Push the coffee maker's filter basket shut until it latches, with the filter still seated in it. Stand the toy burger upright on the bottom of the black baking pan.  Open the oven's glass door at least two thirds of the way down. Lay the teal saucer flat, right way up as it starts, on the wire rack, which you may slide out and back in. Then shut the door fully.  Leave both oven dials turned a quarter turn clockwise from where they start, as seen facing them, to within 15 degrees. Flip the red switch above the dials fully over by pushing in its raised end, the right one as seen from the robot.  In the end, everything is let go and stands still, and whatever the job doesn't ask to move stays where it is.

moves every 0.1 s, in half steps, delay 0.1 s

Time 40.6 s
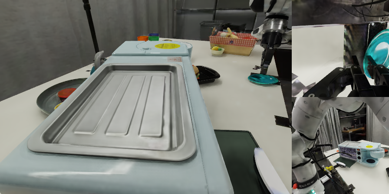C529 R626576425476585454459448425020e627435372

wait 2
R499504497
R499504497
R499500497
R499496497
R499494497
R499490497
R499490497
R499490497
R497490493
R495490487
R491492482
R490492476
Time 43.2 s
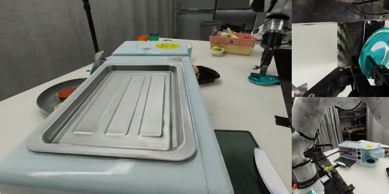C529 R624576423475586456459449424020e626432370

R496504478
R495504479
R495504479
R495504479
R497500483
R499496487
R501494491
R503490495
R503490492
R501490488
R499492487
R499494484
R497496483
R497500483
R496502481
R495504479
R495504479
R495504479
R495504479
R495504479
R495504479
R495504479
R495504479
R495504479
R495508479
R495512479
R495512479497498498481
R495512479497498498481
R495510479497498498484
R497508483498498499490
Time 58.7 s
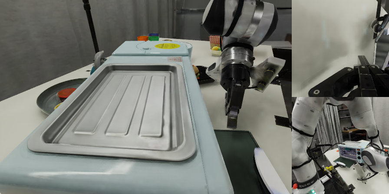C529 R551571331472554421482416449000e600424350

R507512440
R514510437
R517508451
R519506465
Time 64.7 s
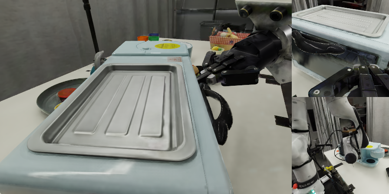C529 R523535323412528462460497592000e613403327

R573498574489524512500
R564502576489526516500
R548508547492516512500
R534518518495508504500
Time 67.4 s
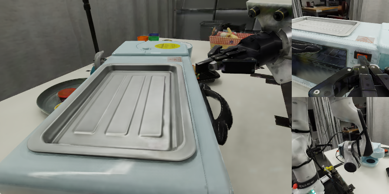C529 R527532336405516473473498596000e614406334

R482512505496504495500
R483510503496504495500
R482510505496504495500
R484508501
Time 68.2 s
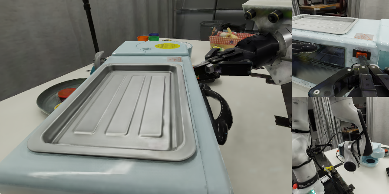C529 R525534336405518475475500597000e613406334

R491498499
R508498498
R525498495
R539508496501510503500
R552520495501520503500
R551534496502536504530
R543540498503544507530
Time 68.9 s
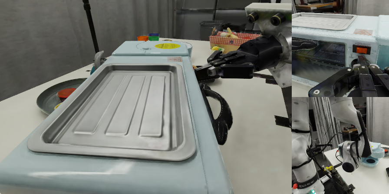C529 R527536336404519480480502598002e612407335

R531528494504534508527
R525514493504520508518
R518500498505508506510
R516490501505504506500
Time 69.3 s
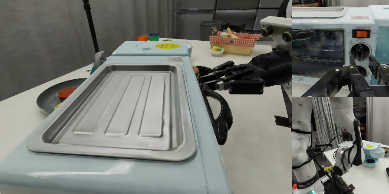C529 R530542336402518495495502600030e609410338

R505486503505504506500
R496488502505504506500
R490492500504502505500
R482496498
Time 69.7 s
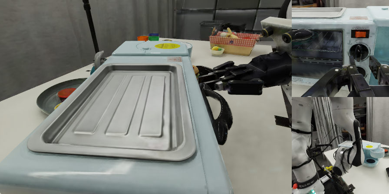C529 R530542336402517496497502600030e608411339

R478498497
R473502496
R482504498
R491504496
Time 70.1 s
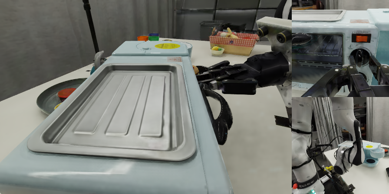C529 R526541336401516497497501600030e608411339

R498504499
R503504499
R503502499503500499470
R503502499503500499470
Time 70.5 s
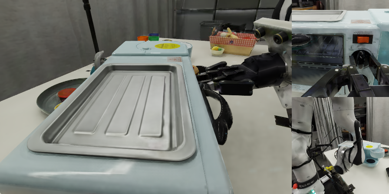C529 R525541336401515496497502600029e607412339

R503502499503500499473
R503502499503500499482
R504502501503500499486
R504502501503500499486
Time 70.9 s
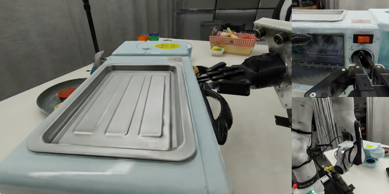C529 R525541336401515497497501600014e607412339

R504502501503500499486
hold
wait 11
R503502499482504498490
R503502499465506498490
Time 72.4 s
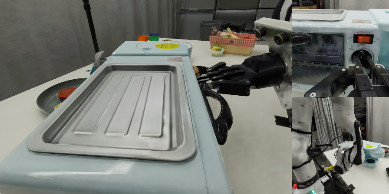C529 R525541336401515497497500600014e607412339

R503502499427512496490
R503502499399516496490
R503502499380518495490
R503502499370520496490
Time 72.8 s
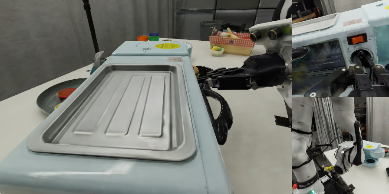C529 R525541336401515497502531595014e607412340

R503502499365520495490
R503502499364518494490
R501502498364518494490
R501500498365516495490
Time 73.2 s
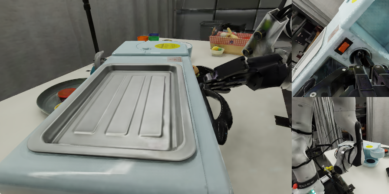C529 R525541336401515499512581557013e609413343

R501500498386512497490
R502500497406510496490
R502500497439504497490
R502500497462500498490
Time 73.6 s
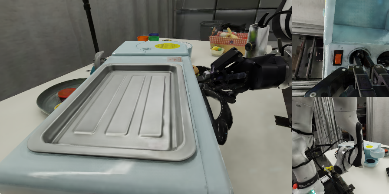C529 R525541336401515499515599508014e611413345

R502500497479498498490
R502500497485496497490
R502500497488496499517
R502500497489496498517
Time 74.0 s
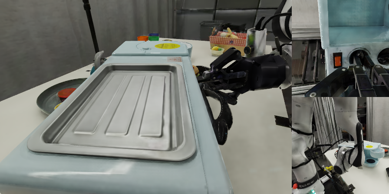C529 R525541336401515499515599499014e612413346

R502500497492496497517
R498496499496498499509
R494492501
R494492501
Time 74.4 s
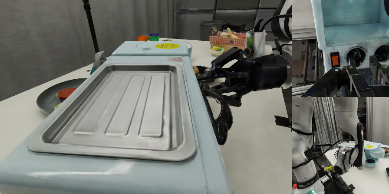C529 R526542335401517497517598495031e613413347

R496492502
R497494501
R499496502
hold
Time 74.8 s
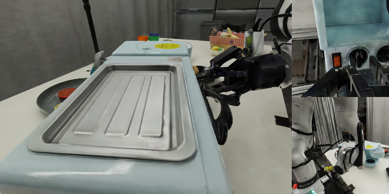C529 R526542336401516497516599495031e613413346

hold
hold
hold
hold
hold
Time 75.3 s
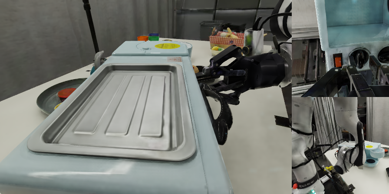C529 R525541336401516497516599495031e613413346

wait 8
R520498499
R537494499
R545498502519498501500
R546500507537496503500
R534508511573490506500
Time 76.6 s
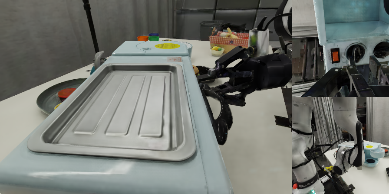C529 R529542334402518496518598498031e614412346

R520516509598486509500
R510524507617482510500
R502532501624480510500
R498540499629478511500
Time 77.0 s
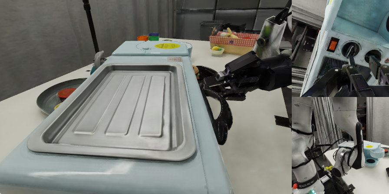C529 R533544336402518496515588544031e613413346

R494544501629478511500
R494548505629480511500
R493550507627480509500
R494546508605484509500
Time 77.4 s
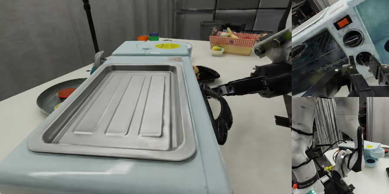C529 R533548335402518496504544590031e608417347

R494540508585488507500
R496530509553494507500
R496522509530498506500
R499516509515500506500
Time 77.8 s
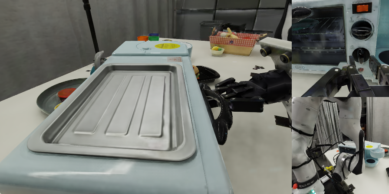C529 R532552335402518495496504600031e604421349

R499514509509502504500
R492514509507502505500
R483514508505502503500
R474516506
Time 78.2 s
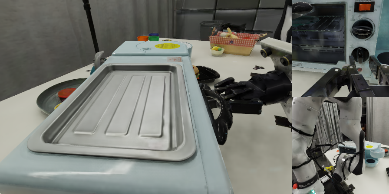C529 R532552335402517496496501600031e603421349

R469516506
R468516505
R466518503
R474516502
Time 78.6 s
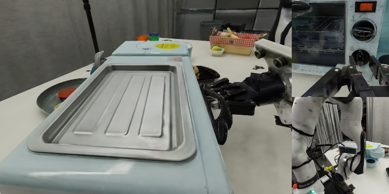C529 R528553335401516495495500600031e602423349

R483516503
R491516503
R494516505
R494516505501504498470
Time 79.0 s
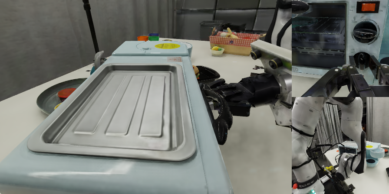C529 R526553335401515495495500600031e601423349

R494516505501504498470
R495514504501504498473
R497510501500502500482
R497508501500502500487
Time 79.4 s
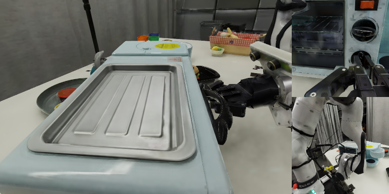C529 R526554335401515496496500600013e600424350

R497508501500502500487
R497508501500502500487
R497508501
R497508501
R497508501
R497508501
R497508501
R497508501
R497508501
R497508501
R497508501
R497508501
R497508501
R497508501
R497508501482504498490
R497508501465506498490
R497508501429512497490
R497508501401516495490
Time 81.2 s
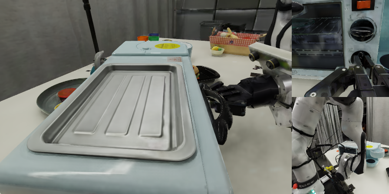C529 R526554336401515497499513599013e601424351

R497508501382518495490
R497508498375518495490
R497508498370516496490
R496508495367516496490
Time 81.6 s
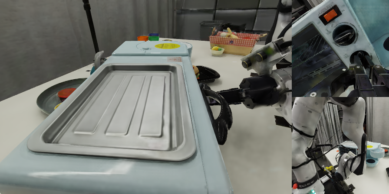C529 R526554336401515499509560579013e604425354

R496506495369516497490
R496506492370516498490
R496504492392512499490
R497502491411508499490e523512523
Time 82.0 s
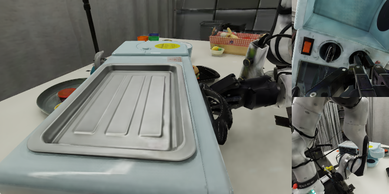C529 R526555337401516500515595527013e609427359

R497502491442502499490e513508513
R497500491467498499490
R497500491484496499490
R497500491491494499490
